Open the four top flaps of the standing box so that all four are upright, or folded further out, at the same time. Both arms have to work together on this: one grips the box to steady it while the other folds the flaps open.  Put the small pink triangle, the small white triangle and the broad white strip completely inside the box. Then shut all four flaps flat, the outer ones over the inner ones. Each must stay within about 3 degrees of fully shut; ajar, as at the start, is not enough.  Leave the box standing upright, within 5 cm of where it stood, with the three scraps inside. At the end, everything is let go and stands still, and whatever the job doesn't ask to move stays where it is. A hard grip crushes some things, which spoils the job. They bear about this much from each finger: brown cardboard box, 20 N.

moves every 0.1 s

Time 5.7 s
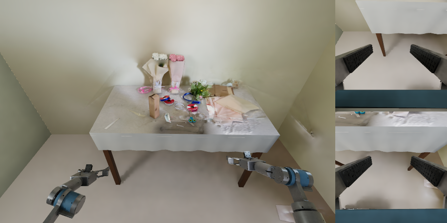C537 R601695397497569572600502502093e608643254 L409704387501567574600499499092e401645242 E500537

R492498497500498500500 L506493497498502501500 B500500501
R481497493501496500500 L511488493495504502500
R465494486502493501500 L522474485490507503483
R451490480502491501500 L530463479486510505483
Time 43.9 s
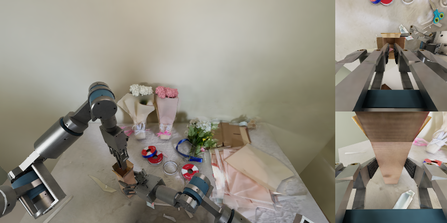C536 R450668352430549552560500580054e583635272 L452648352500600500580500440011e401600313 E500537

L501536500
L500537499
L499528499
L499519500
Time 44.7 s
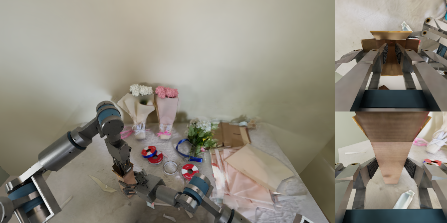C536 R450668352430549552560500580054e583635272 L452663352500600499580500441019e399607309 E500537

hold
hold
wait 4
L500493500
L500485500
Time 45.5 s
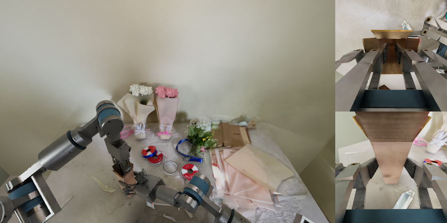C536 R450668352430549552560500580054e583635272 L451662352499600499580500441019e399606310 E500537

L500469500
L501456500
L499455504501501500500
L496457508501502500500
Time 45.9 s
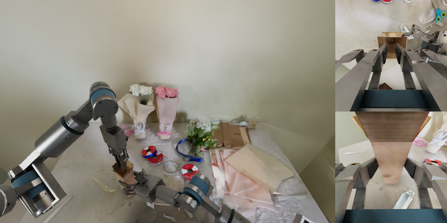C536 R450668352430549552560500580054e583635272 L451644353499600500580501440019e401598315 E500537

L483477526501508500504
L471495544501514500500
L471509544500514500507
L474517539500513500505
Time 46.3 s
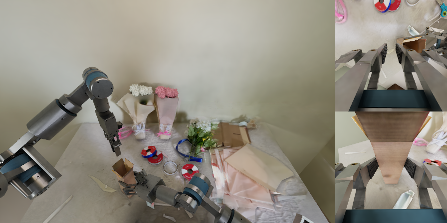C536 R450668352430549552560500580054e583635272 L441643369499600500565501424023e395589318 E500537

L483531524500507500500
L491544511
L497552504500501500500
L499556500500502500500
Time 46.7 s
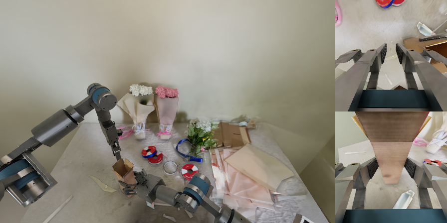C536 R450668352430549552560500580054e583635272 L438662374500600501562501421024e393594316 E500537

L500557499
L500557499500501500500e504526486
L500549499e505522487
L500542499
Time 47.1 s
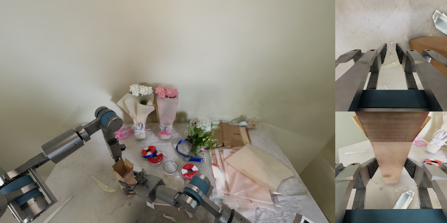C536 R450668352430549552560500580054e583635272 L437685374499600500561501420024e393603311 E500537

L499528499
L500514500
L501506500
hold
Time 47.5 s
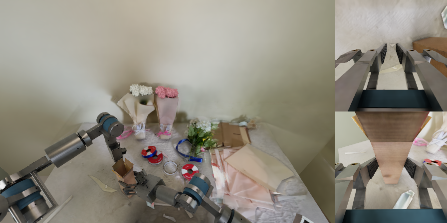C536 R450668352430549552560500580054e583635272 L437690374499600501561501421024e394605309 E500537

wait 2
L500505499
L502510497500501500500
L501512498
L500511499
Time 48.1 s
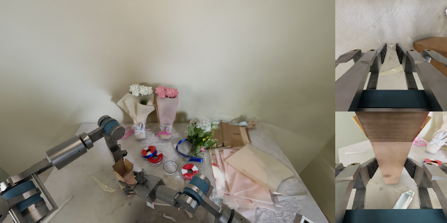C536 R450668352430549552560500580054e583635272 L437694374499600501560501420024e394606309 E500537

L500509500
L500508500
L500506500
L500504500
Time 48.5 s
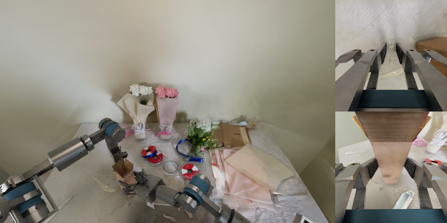C536 R450668352430549552560500580054e583635272 L437697374499600501560501420024e395607308 E500537

L500503500
L500502500
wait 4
L500501500
L500502500
hold
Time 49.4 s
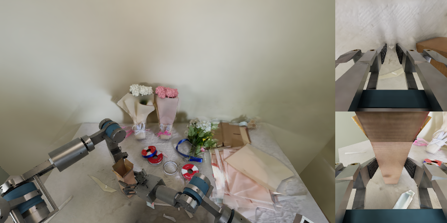C536 R450668352430549552560500580054e583635272 L437698374499600501560501420024e395607308 E500537

hold
hold
hold
hold
L500501500500500500495
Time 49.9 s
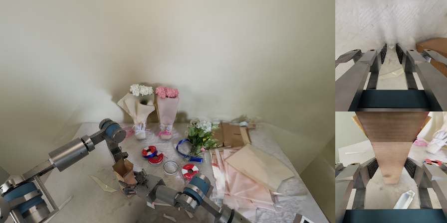C536 R450668352430549552560500580054e583635272 L438698374500600501560501420024e395607308 E500537

L500501500500500500495
L500500499500500500490
L500500499500500500490
L500501500500500500491
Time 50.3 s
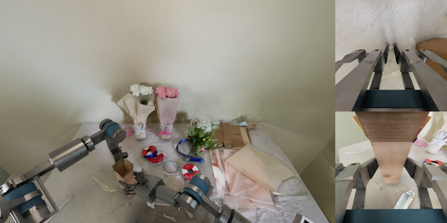C536 R450668352430549552560500580054e583635272 L438698374499600501560501420014e395607308 E500537

L500501500500500500493
L500501499500500500495
L500501499500500500495
L500500500500500500505
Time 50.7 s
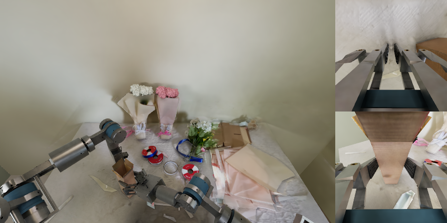C536 R450668352430549552560500580054e583635272 L438698374499600501559502420014e395607308 E500537

hold
hold
hold
L500495499
L500489499
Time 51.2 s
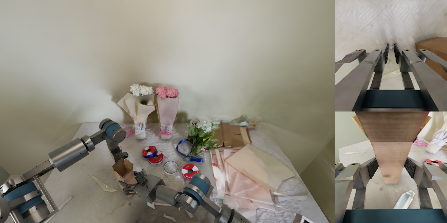C536 R450668352430549552560500580054e583635272 L438697373499600501559501420014e395607308 E500537

L500473500499499499500
L499460500
L499446501
L500437500
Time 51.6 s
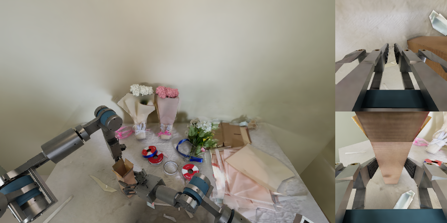C536 R450668352430549552560500580054e583635272 L438682373500600499560500420014e393603311 E500537

L500434501500499500500
L499434501
L503441496500498500500
L508448490e511486508
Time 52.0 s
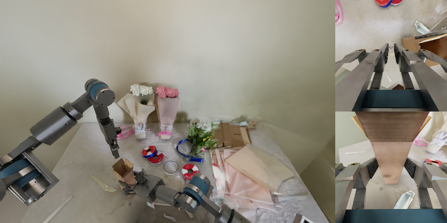C536 R450668352430549552560500580054e583635272 L438652372500600499562500422014e394593317 E500537

L515464479500493500500e515500502
L520478471500486500500
L523489465500487500500
L525495462500488500500
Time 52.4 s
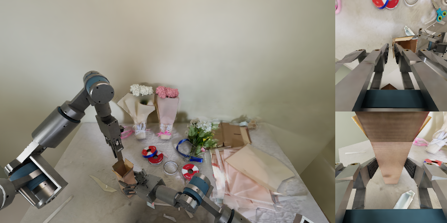C536 R450668352430549552560500580054e583635272 L446642361500600500574499433014e401595316 E500537

L518498471500491500500
L512498483500495500500
L506499492
L502500498
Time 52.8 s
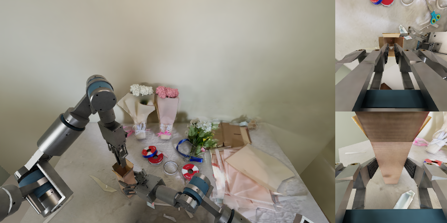C536 R450668352430549552560500580054e583635272 L452642352500600499580499441014e406600314 E500537

hold
hold
L499506500
L499511500
L500522499501501501500
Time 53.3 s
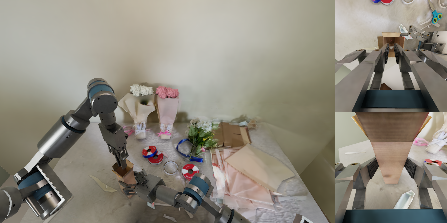C536 R450668352430549552560500580054e583635272 L452644352500600499581499441014e406601313 E500537

L499531500
L499535499
L500537499
L500528500
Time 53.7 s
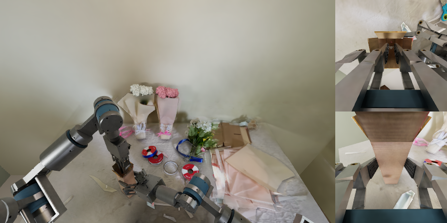C536 R450668352430549552560500580054e583635272 L452659352500600500580500440014e402608308 E500537

L499518499
L500509500500500500514
L500503500500500500507
hold
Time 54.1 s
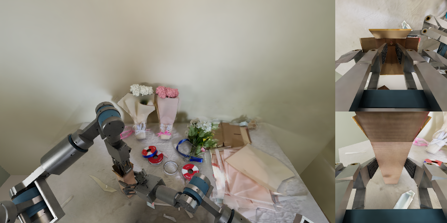C536 R450668352430549552560500580054e583635272 L452663352500600500580500440022e401610307 E500537

hold
hold
hold
hold
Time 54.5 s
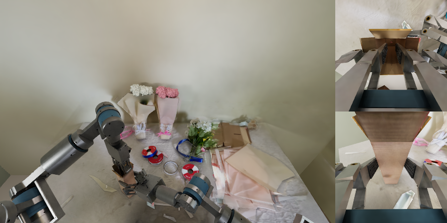C536 R450668352430549552560500580054e583635272 L452663352500600500580500440022e402609307 E500537

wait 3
L500493500
L500485500
L500470500
L500458500
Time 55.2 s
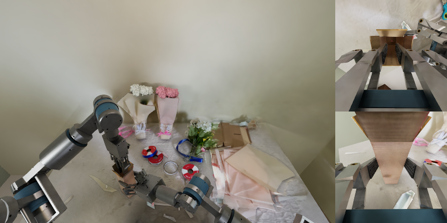C536 R450668352430549552560500580054e583635272 L451654352499600500580501440022e402606310 E500537

L495457501
L489461500499499500500
L468480498
L449497496500498500500
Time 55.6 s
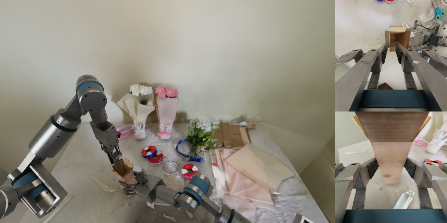C536 R450668353430549552560500580054e583635272 L442641351500600500580500441022e399601313 E500537

L441504495500497500504
L440505495e448505485
L440506494500498500505e447502483
L439506495500497500500
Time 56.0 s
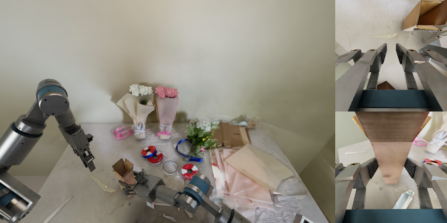C536 R450668352430549552560500580054e583635272 L416643349499600500582500443025e379603306 E500537

L438506495500497501505
L439505495500497501500
L443509495500497500505
L448513495
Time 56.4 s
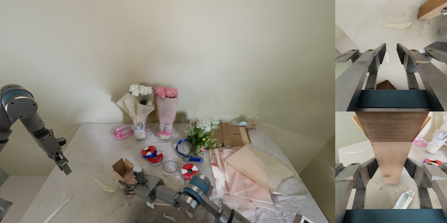C536 R450668352430549552560500580054e583635272 L391647347499600500584501445029e362604295 E500537

L461524495500497500500
L474534497
L487545498
L496553498499499501500
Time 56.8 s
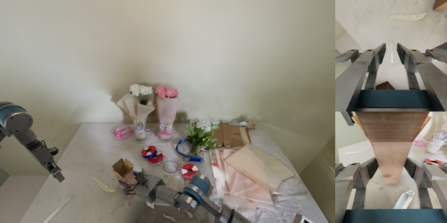C536 R450668352430549552560500580054e583635272 L382662347499600501585501448030e356609284 E500537

L499556498
L500556499500499500500
L500548499
L500540499
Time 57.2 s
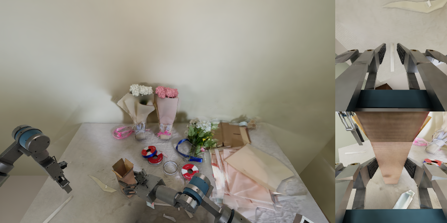C536 R450668352430549552560500580054e583635272 L381684347499600500586501449030e357615277 E500537

L500526499
L500514499
L500506499
hold
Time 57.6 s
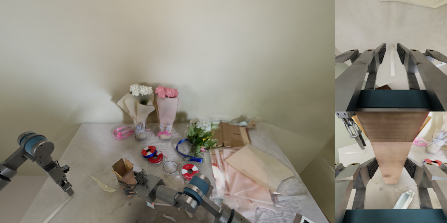C536 R450668352430549552560500580054e583635272 L381690347499600500586501449030e357617275 E500537

hold
hold
L503506500
L505511500
L503513500
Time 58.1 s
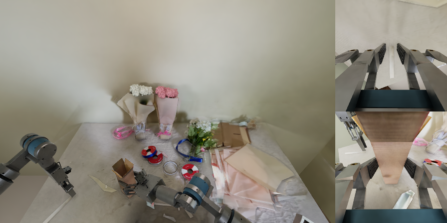C536 R450668352430549552560500580054e583635272 L382693347499600500586501449030e358618275 E500537

L501513500
L500511500
L500509499
L500506500
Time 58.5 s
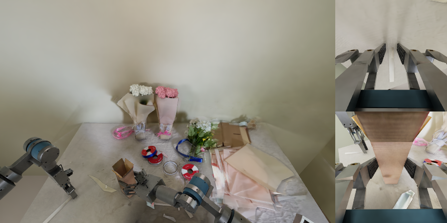C536 R450668352430549552560500580054e583635272 L382697347499600500586501449030e359619274 E500537

L500504500
L500503500
L501503500
L500501500
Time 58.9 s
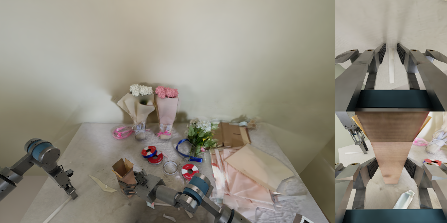C536 R450668352430549552560500580054e583635272 L382698347499600500586501449030e359619274 E500537

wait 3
L501501500500500500495
L501501500500500500495
L500500500500500499495
L500500500500500500490
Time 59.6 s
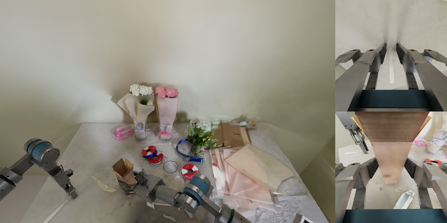C536 R450668352430549552560500580054e583635272 L382698347499600501586501449025e359619274 E500537

L500501500500500500490
L500500499500500500490
L500500499499500500491
L500500499500500500492
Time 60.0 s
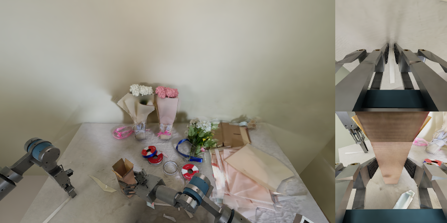C536 R450668352430549552560500580054e583635272 L382698347499600501586501448013e359619274 E500537

L501500500500500500494
L501500499500500500494
L500500500500500500495
L500501500500500500495
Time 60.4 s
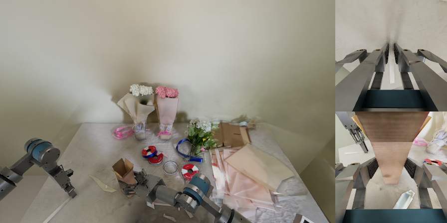C536 R450668352430549552560500580054e583635272 L382698347499600501586501448012e359619274 E500537

L500500500500500500505
hold
hold
hold
L500493500
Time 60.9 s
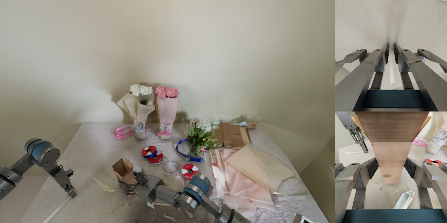C536 R450668352430549552560500580054e583635272 L382698347499600500586501448012e359619274 E500537

L500486500
L500473500
L501461501
L509454502502507498500
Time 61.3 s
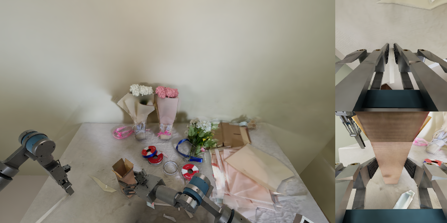C536 R450668352430549552560500580054e583635272 L384685346500600500584500446012e358616277 E500537

L517451502503514496500
L529449503504523493500
L539447505506532491500
L541446505507533491500
